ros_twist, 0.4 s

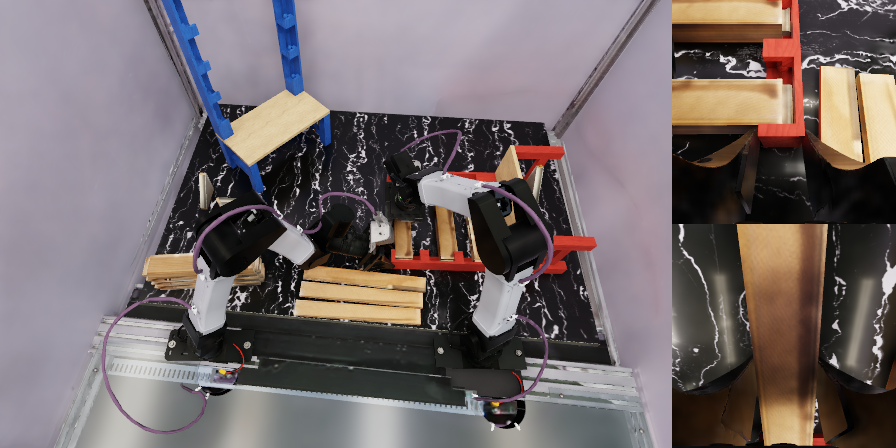R 344 -150 17, 40 -1 -92, -1 -100 1, 46. L 221 -116 31, -1 -95 -30, -100 1 0, 35. Camera -193 -1 899, 51 3 -86, 3 -100 -1

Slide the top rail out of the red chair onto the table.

right_twist: {linear: {x: -0.002, y: -0.047, z: 0.004}, angular: {x: -0.10, y: 0.03, z: 0.00}}
right_gripper: {position: 0.002}
left_twist: {linear: {x: 0.004, y: 0.003, z: 0.000}, angular: {x: 0.00, y: 0.00, z: 0.00}}
left_gripper: {position: 0.000}
